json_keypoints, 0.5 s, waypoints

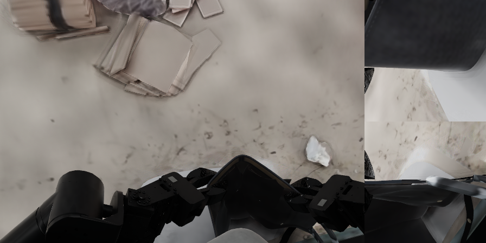R 251 -234 207, 38 28 -88, -56 83 2, 6. L 309 -103 203, 23 -68 -69, 82 52 -24, 15. Camera 142 16 1103, 32 -8 -94, -24 -97 0
{"right": {"points": [205.3, -267.5, 312.9, 258.2, -244.4, 206.9, 243.3, -222.6, 207.5]}, "left": {"points": [280.7, -20.8, 286.4, 322.8, -93.7, 199.1, 294.3, -111.7, 207.3]}}

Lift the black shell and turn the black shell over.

{"right": {"points": [272.5, -272.8, 333.7, 300.3, -221.4, 228.4, 289.5, -205.9, 235.0]}, "left": {"points": [343.5, -23.7, 352.6, 361.6, -76.0, 245.6, 346.5, -88.0, 250.9]}}
